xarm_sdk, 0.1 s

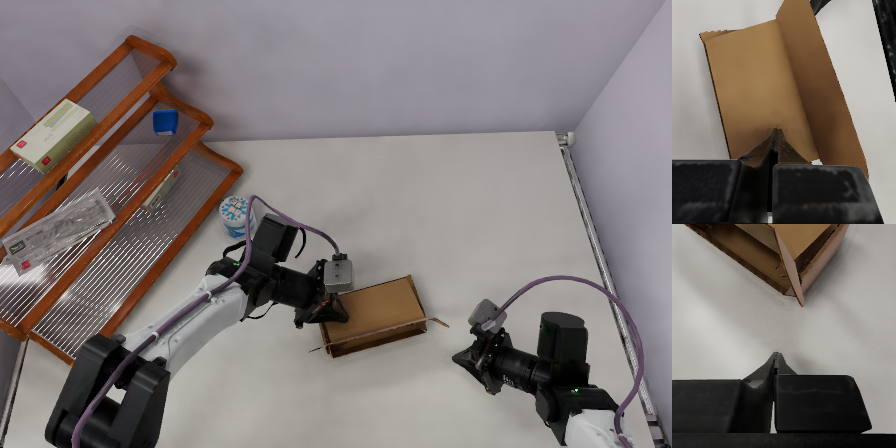R 241 -217 49, 48 68 -55, 77 -63 -10, 0. L 313 -20 85, -16 -88 -45, -98 7 21, 0. Camera 58 13 918, 46 -3 -89, -4 -100 1
right.set_servo_cartesian([240.6, -217.3, 49.3, -169.6, -55.9, 42.1])
right.set_gripper_position(0)
left.set_servo_cartesian([312.6, -20.0, 85.1, 155.4, -60.2, -72.6])
left.set_gripper_position(0)

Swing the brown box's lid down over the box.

right.set_servo_cartesian([258.0, -218.5, 73.1, -179.6, -60.2, 57.7])
left.set_servo_cartesian([315.6, -23.2, 80.2, 166.0, -61.6, -80.0])
left.set_gripper_position(6)
